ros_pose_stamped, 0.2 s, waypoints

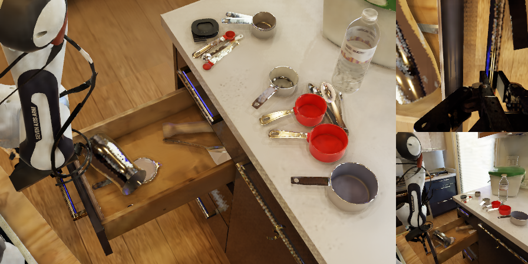R 235 174 -227, 17 -4 -99, -96 23 -17, 16. Camera 102 -497 870, 36 40 -84, 74 -67 0
pose: {position: {x: 0.2347, y: 0.1738, z: -0.2266}, orientation: {x: -0.619, y: 0.781, z: -0.066, w: 0.054}}
gripper: {position: 0.0161}

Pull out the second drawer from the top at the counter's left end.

pose: {position: {x: 0.2198, y: 0.1770, z: -0.2245}, orientation: {x: -0.612, y: 0.787, z: -0.059, w: 0.044}}
gripper: {position: 0.0000}
